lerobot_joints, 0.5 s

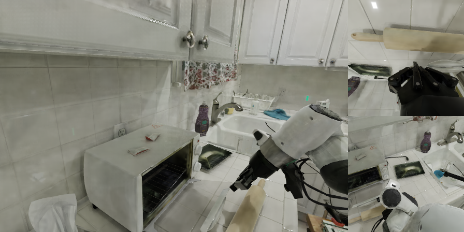R joints -8 -23 -2 -168 -30 175 33, 448 -41 77, 51 -12 -85, 24 97 0, 0. Camera 484 503 471, 31 -90 -29, -94 -34 4
{"j1.pos": -7.5, "j2.pos": -22.8, "j3.pos": -2.0, "j4.pos": -167.5, "j5.pos": -29.8, "j6.pos": 175.2, "j7.pos": 32.9, "grip.pos": 0}

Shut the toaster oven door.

{"j1.pos": -13.3, "j2.pos": -20.6, "j3.pos": 2.0, "j4.pos": -156.4, "j5.pos": -33.0, "j6.pos": 179.0, "j7.pos": 35.2, "grip.pos": 1}
